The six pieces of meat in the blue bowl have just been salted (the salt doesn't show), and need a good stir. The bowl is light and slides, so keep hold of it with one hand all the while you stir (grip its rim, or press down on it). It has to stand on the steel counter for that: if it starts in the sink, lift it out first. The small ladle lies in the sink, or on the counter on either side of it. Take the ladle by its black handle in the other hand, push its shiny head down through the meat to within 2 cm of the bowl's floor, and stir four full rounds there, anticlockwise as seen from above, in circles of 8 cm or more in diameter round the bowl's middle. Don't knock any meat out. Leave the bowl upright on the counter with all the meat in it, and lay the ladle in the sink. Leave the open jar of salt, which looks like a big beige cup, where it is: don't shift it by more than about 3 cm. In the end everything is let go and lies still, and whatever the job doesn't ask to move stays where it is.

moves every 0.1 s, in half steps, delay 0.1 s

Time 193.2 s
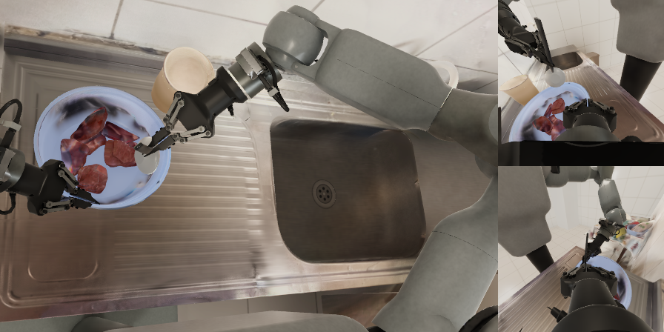C558 R542675306443560443431503572005e647582299 L530704289581557491479515403005e420613240

R486496494495504503496
R486496494494504501496
R486496494495504503496
R486496496
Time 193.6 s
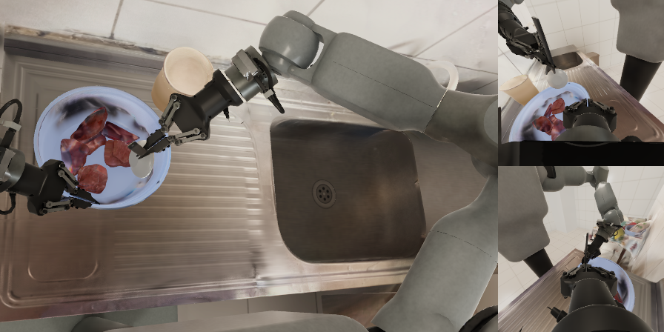C558 R539675305441557443434505575005e647584299 L530704289581557491479515403005e420613240

R487496493496502502496
R487496493495504503496
R487496493495502503496
R490496494496502502496
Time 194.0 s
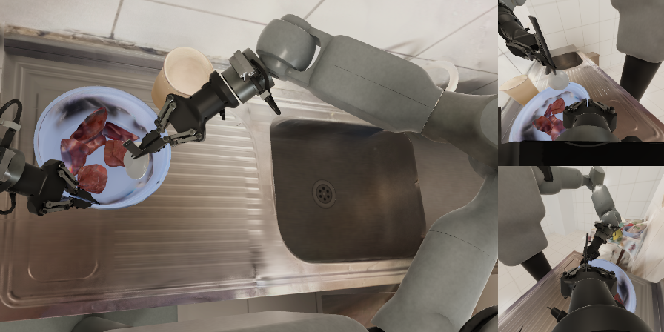C558 R537675304438554443435507576005e647585300 L530704289581557491479515403005e420613240

R489496497496504502496
R488496495495504503496
R488496495495502503496
R488496495496502502496
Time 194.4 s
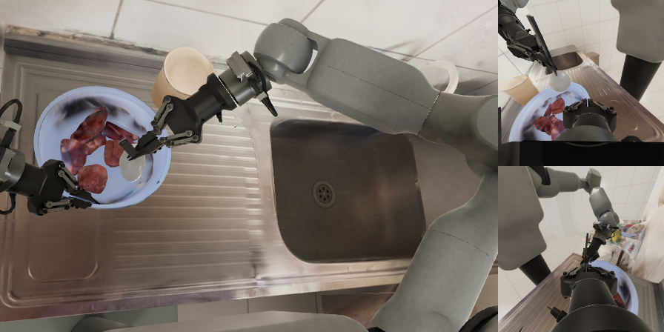C558 R536675303436552443437508577005e647586300 L530704289581557491479515403005e420613240

R489496497496504502496
R491496496
R495496496
R497494499
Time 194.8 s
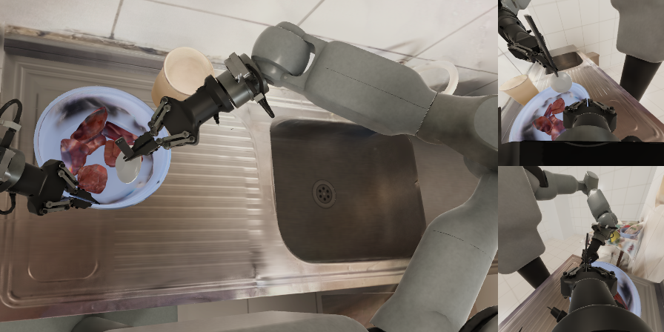C558 R534675303435550443439510579005e647587300 L530704289581557491479515403005e420613240

R497494499
R497494499
R497496499
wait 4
R502512499
R502524499
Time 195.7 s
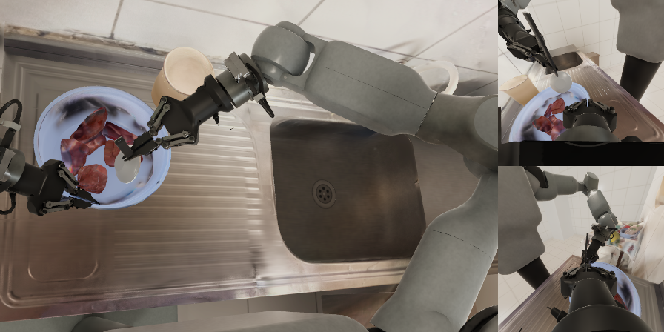C558 R534675303435550443439509578005e647588301 L530704289581557491479515403005e420613240

R503532501
R503534501
R503534501
R502534499
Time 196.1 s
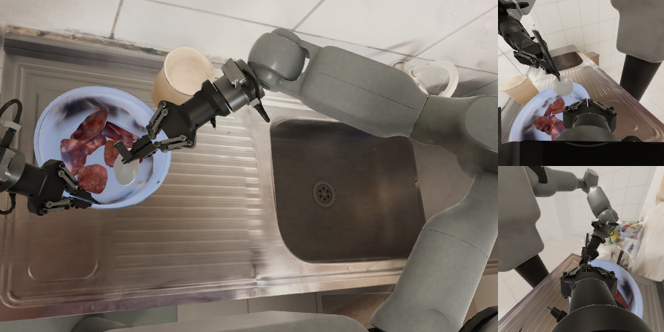C558 R535680303434550443439509579005e646590302 L530704289581557491479515403005e420613240

R500534500
R499534498
R499524498
R502524499
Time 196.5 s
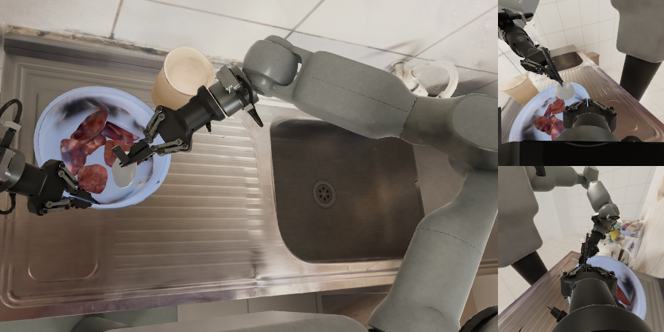C558 R535686303434550443439509579005e645593303 L530704289581557491479515403005e420613240

R502528499
R502536499
R502536499
R502536499
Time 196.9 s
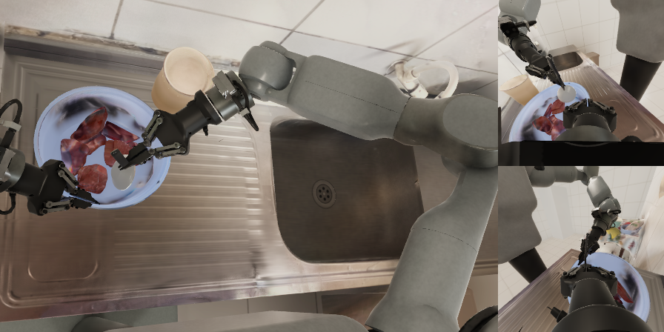C558 R535691303434550443439509579005e644596304 L530704289581557491479515403005e420613240

R501534497
R501534497
R502534499
R500524500
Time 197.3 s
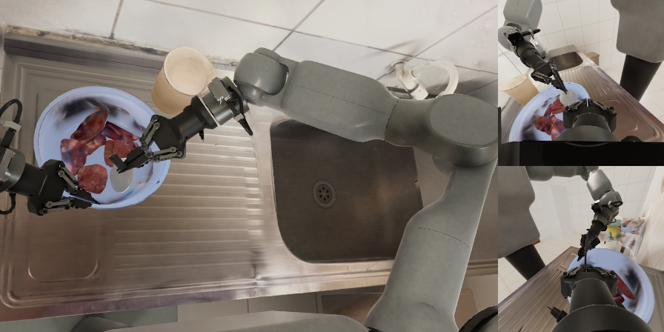C558 R536696303434550443439509579005e643599305 L530704289581557491479515403005e420613240

R509518500505498502496
R515516503511498503496
R522516502511500503496
R521514505511500503496e530508489
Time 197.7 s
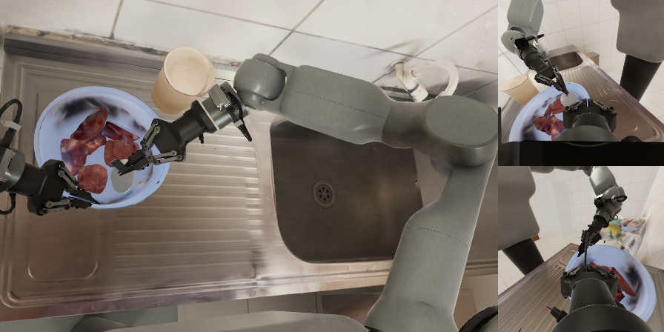C558 R538700303434551445438503578005e645600304 L530704289581557491479515403005e420613240

R515508503e524512490
R514510504505502502496
R516514505505502502496
R519516506507500501496
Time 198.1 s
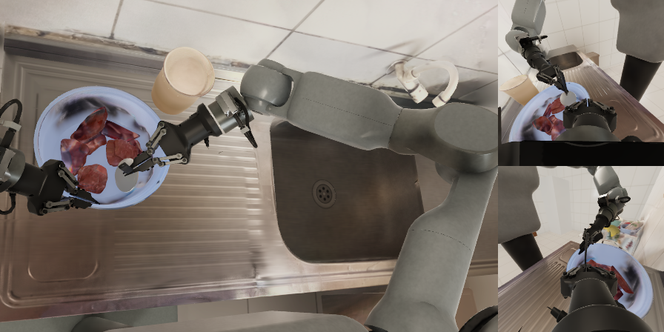C558 R540700304432552448438498578005e649601303 L530704289581557491479515403005e420613240

R521520505506500499496
R521522505506502499496
R523522506506502499496e524516490
R524524508505502497496e526518489
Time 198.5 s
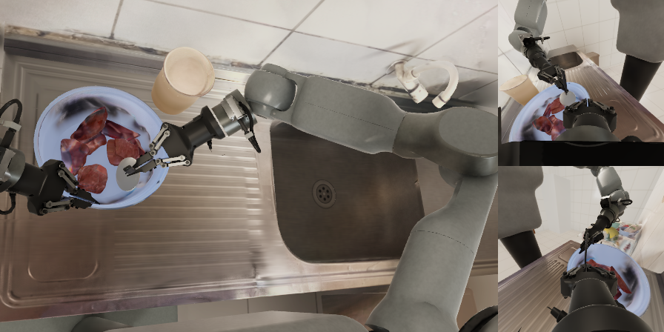C558 R541701304431552449438493578005e651602302 L530704289581557491479515403005e420613240

R522524507
R520526508511504483496
R522528507521504471496
R527528508525504466496
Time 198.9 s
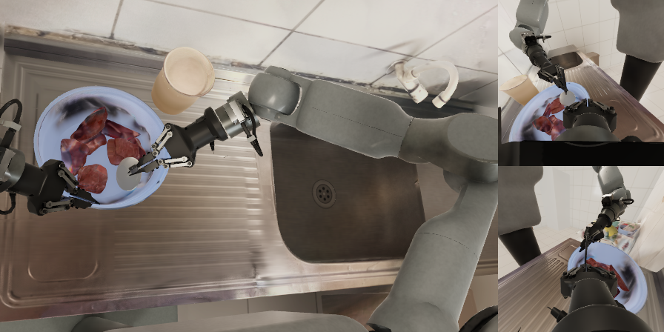C558 R542701304434560455438491578006e654599300 L530704289581557491479515403005e420613240

R528528510527504465496
R527526508527504465496
R526526507525504466496
R526524507525504466496
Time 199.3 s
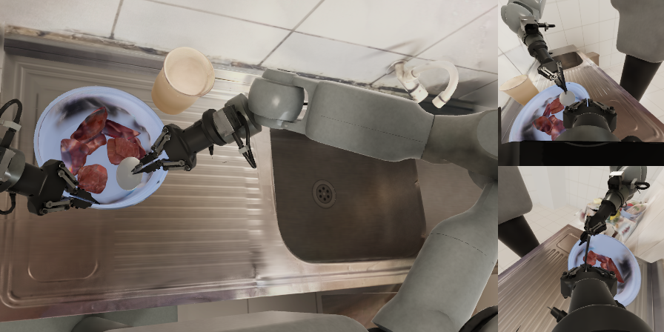C558 R544703306446579470440489579006e653589298 L530704289581557491479515403005e420613240

R525524505525502466496
R500500500500500500496
R500500500500500500496
R507508505505502493496
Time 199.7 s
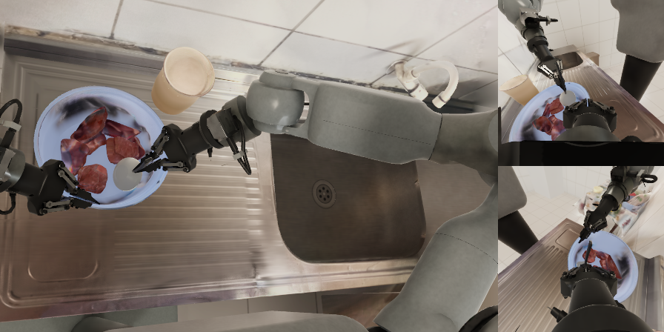C558 R545702307450582474441489580006e652585297 L530704289581557491479515403005e420613240

hold
hold
hold
hold
hold
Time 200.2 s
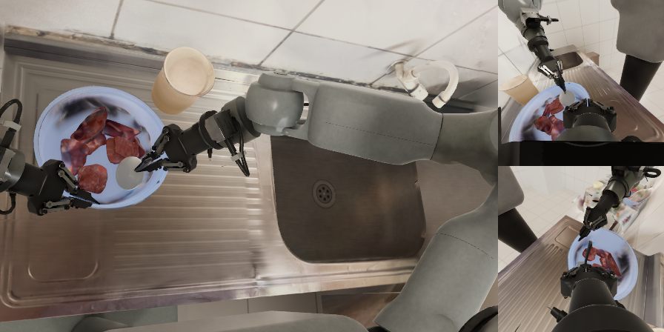C558 R545703307451584475441489580006e651584297 L530704289581557491479515403005e420613240

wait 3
R501504502503500492496
R505506504506502486496
R503504505507502483496
R505506504505500488496
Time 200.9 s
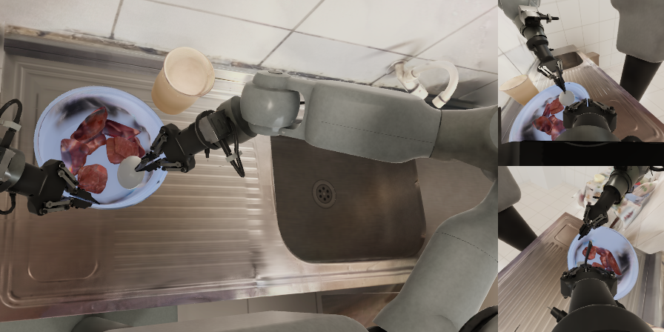C558 R545703307456587478441491580006e648582298 L530704289581557491479515403005e420613240

R507506505506500486496
R512506510509502479496
R509506509509500482496
R508506507508500480496
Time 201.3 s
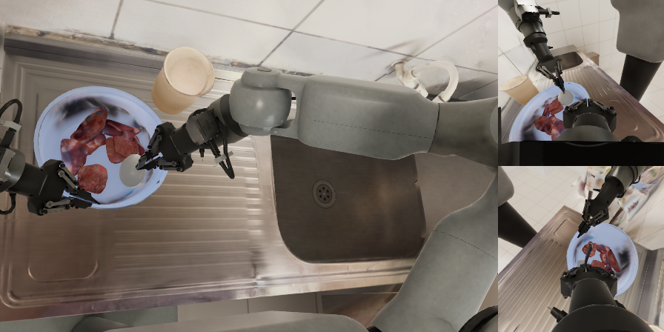C558 R546703308465592482440493580006e642578299 L530704289581557491479515403005e420613240

R512508510510502477496
R512508510509500479496
R509506504504500491496
R509506504
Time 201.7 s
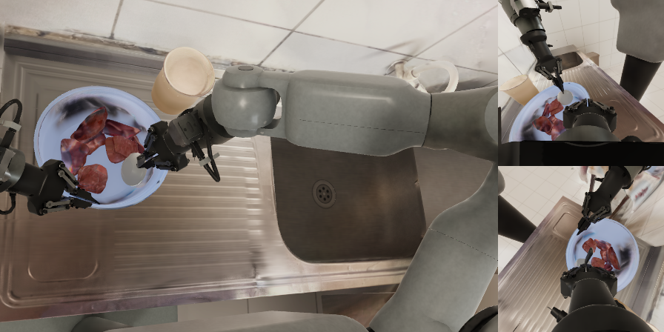C558 R546703309476596487440495580006e635574300 L530704289581557491479515403005e420613240

R509506504
R509506504
R509506504
R509506504
R509506504
R509506504
R503504514500498491496
R499500523500496487496
R493498529500496487496
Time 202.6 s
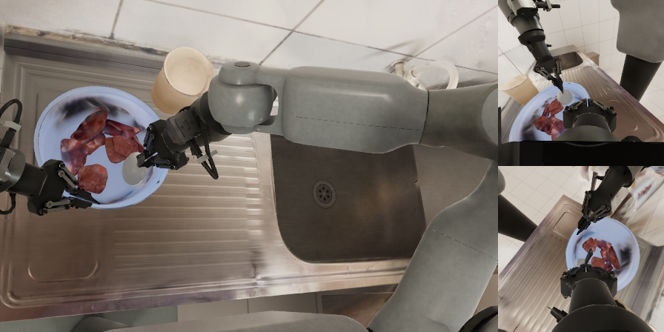C558 R546703311481597486438499578006e631573300 L530704289581557491479515403005e420613240

R489494531500496487496
R486492530500494487496
R482492525501494488496e465514514
R484498529505496502496e507524510
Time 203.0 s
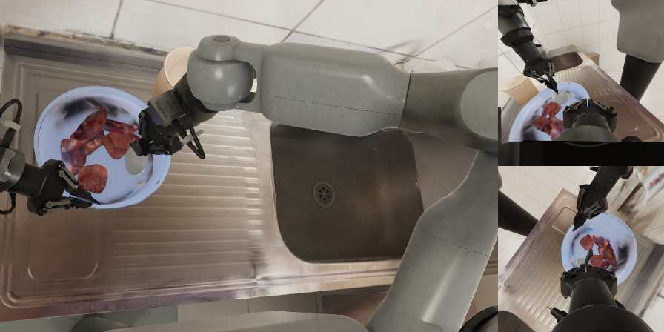C558 R545702316492599486435505576006e624572302 L530704289581557491479515403005e420613240

R485502528507498514496
R496502531509500518496
R501500527507502514496
R498502526506502515496
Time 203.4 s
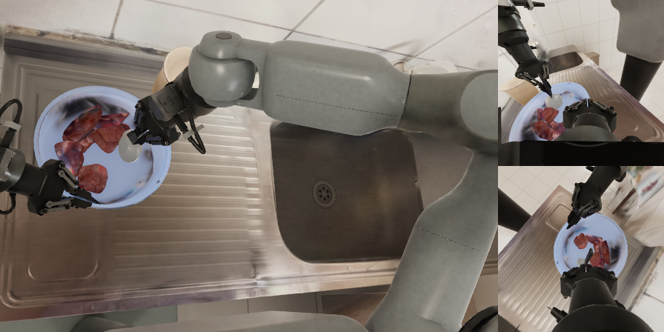C558 R543702321483598491433495574006e627575303 L530704289582557491479515403005e420613240

R489504526506498520496e548532502
R487504527505498522496e550536501
R485500524503500519496
R484500522501500515496 L503500496
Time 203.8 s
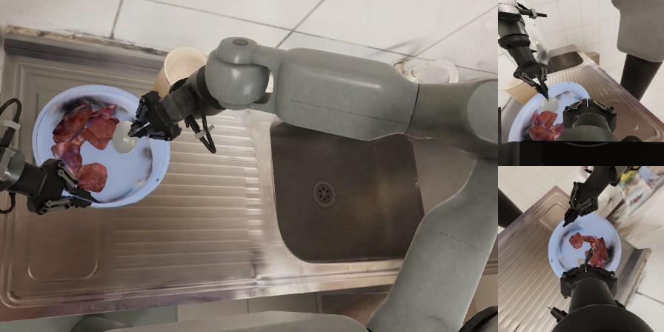C558 R541703325472596494433485572006e634580303 L530705290581557491479515403005e420613240

R475502522500500518496 L503500496
R474502523500500521496 L503498496
R479502516499500516496 L503498496
R477500512496500514496 L503498496
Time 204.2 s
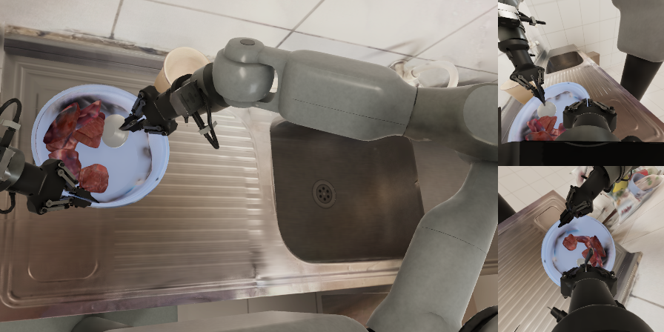C558 R536704328460591493433477571006e638585303 L530705290581558492480515403006e420613240

R471500509494498514496 L502498495
R468502508492500515496 L502498495
R472502506493500513496 L502498495
R472500499493500508496 L502498495
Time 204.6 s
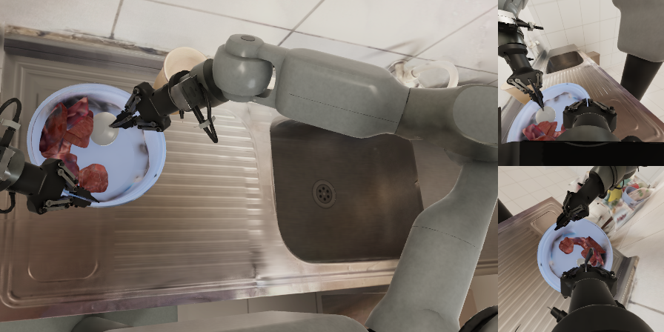C558 R532705328453588488434474571006e638588304 L530705290581558492480515403006e420613240

R472500490489500506496 L502498495
R465500485488500507496 L502498495
R500500500500500500496 L502498495
R500500500500500500496 L502498495
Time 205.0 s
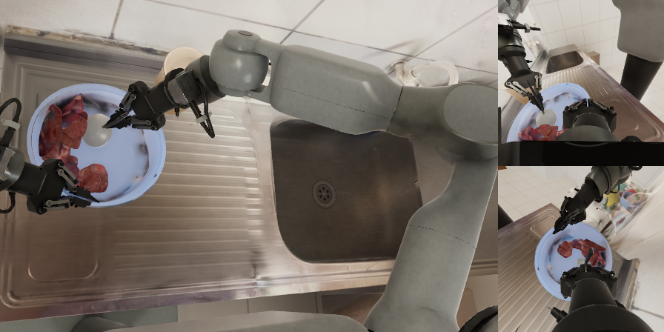C558 R529705327451586484434476572006e637591305 L530705290581558492480515403006e420613240

L503498494
L503498494
L503498494
L503498494
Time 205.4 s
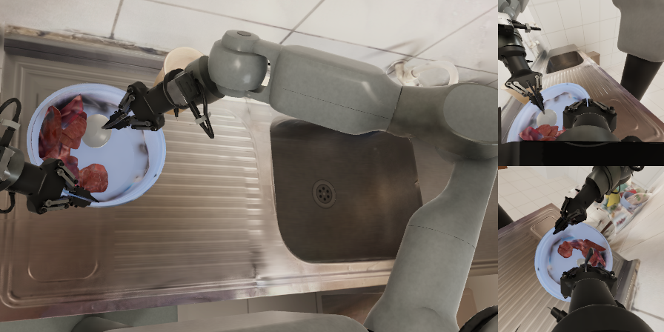C558 R529705327452586484434477572006e638592305 L530705290581558492480515403006e420613240

R502500504498500510496 L503500496
R503500505495500521496 L503500496
R504500507495500525496 L503498496
R505500509495500525496 L503498496
R494500501492502515496 L503498496
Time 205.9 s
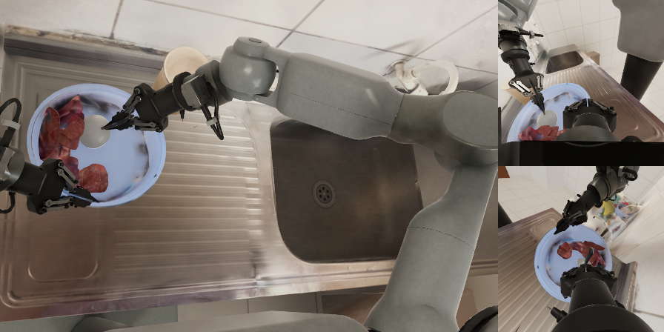C558 R530705327439577479437469571006e642596305 L530705290581558492480515403006e420613240

R483500493490504503496 L503500496
R472496485490500498496 L503500496
R467494477489498497496 L503498496
R473494474489498492496 L503498496
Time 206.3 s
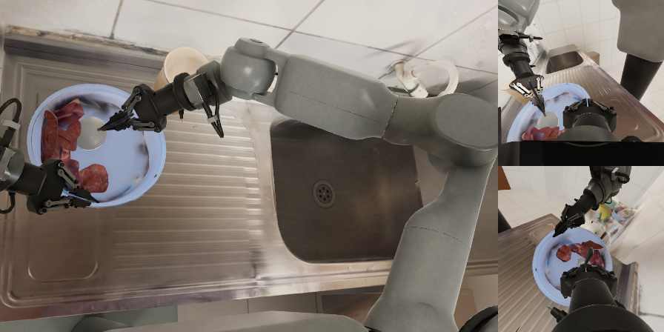C558 R527706325439575475438475575006e641599306 L530705290581558492479515403006e420613240

R472492472488498490496 L503500496
R479492482492498493496
R484490482495498491496
R485490476493500486496
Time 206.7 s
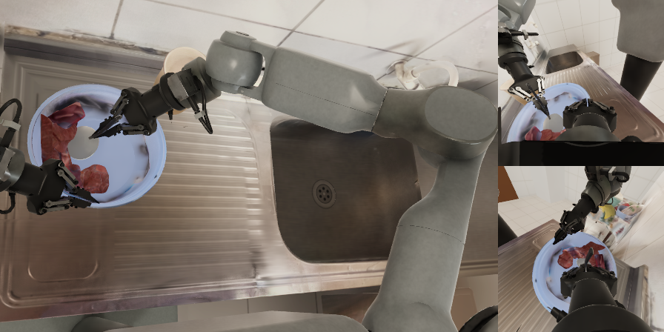C558 R524705321445578470437485576006e636598307 L530705289581558491479515403006e420613240

R483490468491498482496
R486492478494498489496
R489490474495496487496
R491490466492496480496
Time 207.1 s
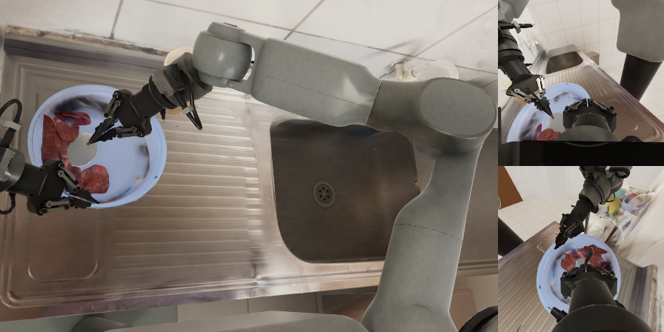C558 R524704317454582465437497577006e630595308 L530705289581558491479515403006e420613240

R491488466493494479496
R497490465495494478496e462490504
R504492464497494477496e463492503
R505494463495494478496 L497500504
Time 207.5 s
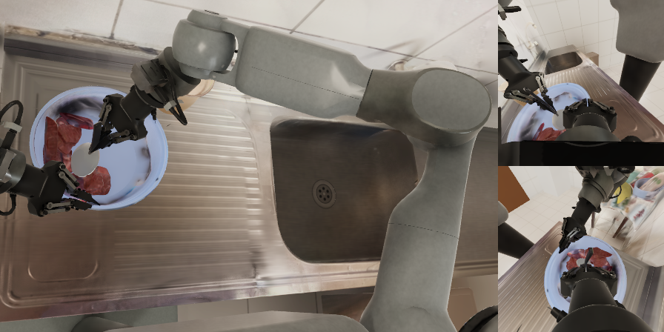C558 R524703313468587463436509576006e622591309 L530705288581557490478514403006e420613240

R514496463497494477496 L497500506
R522498464498492479496 L496500509
R528500463498492479496e482496500 L497500511
R527500483504496482496e496502502 L497500511
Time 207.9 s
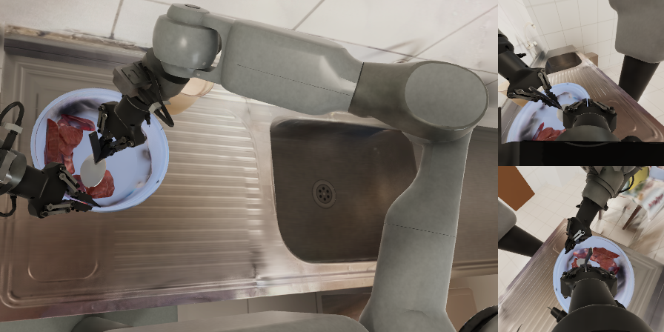C558 R528702308481590461436519574006e617589309 L530705288581557490478514403006e420613240

R523496492505496488496 L496500509
R529498496506496490496 L496500509
R523498501505498493496 L497500508
R523498506506500495496 L497500506
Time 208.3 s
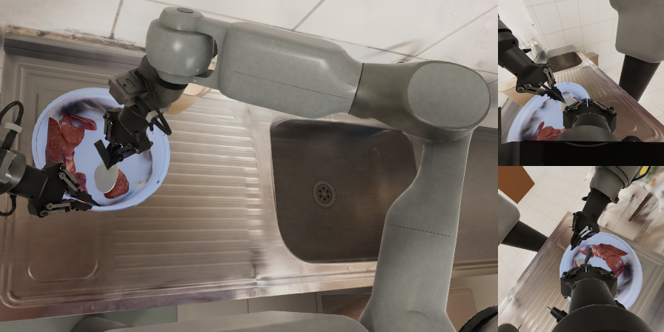C558 R532702306490593464436522573006e618588309 L530705288581557490479514403005e420613240

R527498513509500495496e521498498 L498498505
R531498515510500497496e528498497
R523498508506500499496
R524498515507500501496
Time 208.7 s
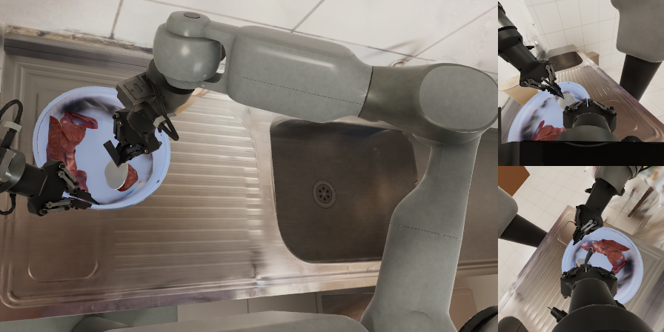C558 R537701308492595469436519574006e621586308 L530705289581558491479514403005e420613240

R525498521511502503496
R528498524512502505496
R525498518509502504496
R521498523508500507496
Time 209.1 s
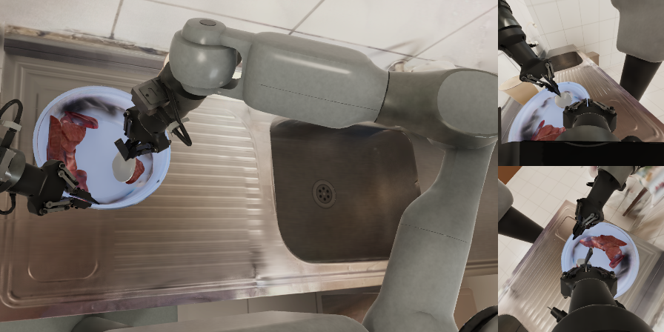C558 R541701312489596476436511576006e627585306 L530705289581558491479514403005e420613240

R518500526508500511496
R518500529509502513496
R518500525507502510496
R513500525508500511496
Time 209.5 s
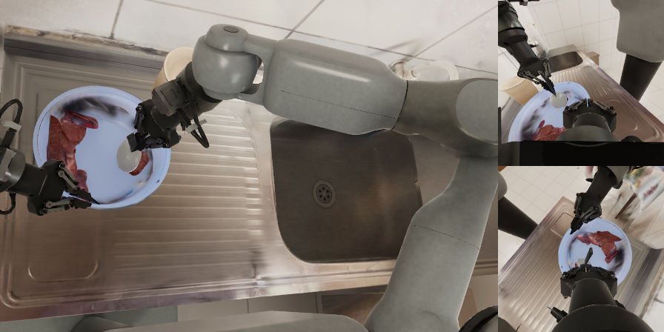C558 R543701317481596481435502576006e634585305 L530705289581558491479514403005e420613240

R509500529509498518496
R509502529508500519496
R509504522505502513496
R505506522505500513496
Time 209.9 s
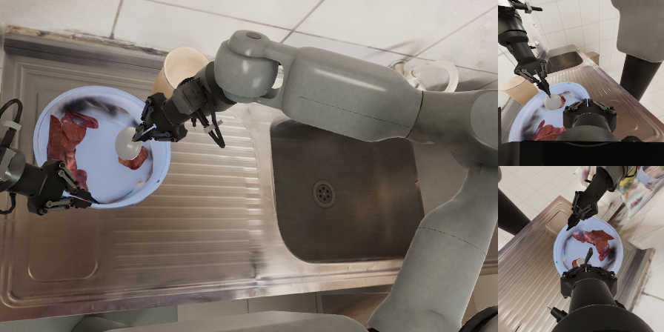C558 R543701322469594487434489575006e643588302 L530704289581558491479515403005e420613240

R499508528505498518496
R500508530504498520496
R504508525503500514496
R498508522500500513496
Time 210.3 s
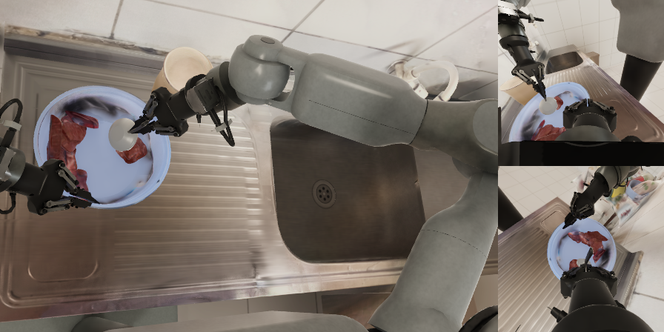C558 R541702327457590488434478572006e648592301 L530704289581558491479515403005e420613240

R487510523500498518496
R484510525501500520496
R491506514499500512496
R489506508498498510496
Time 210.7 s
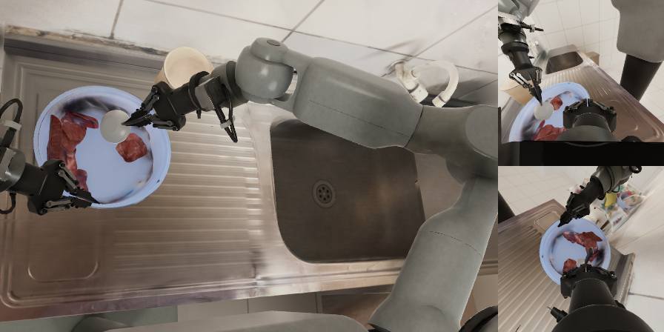C558 R538703330448585488436471571006e650597301 L530704289581558491479515403005e420613240

R477504508498498513496
R474508507496498514496
R478504505497498511496
R478502500495500507496
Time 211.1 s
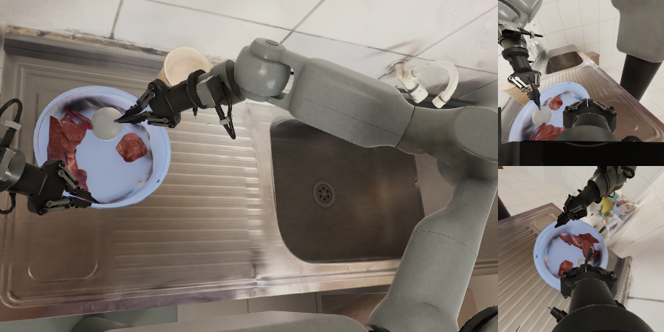C558 R534704331441579485438467571006e650601302 L530704289581558491479515403005e420613240

R471502493492498506496
R468504490492498506496
R470502491494498505496
R472500485493498504496
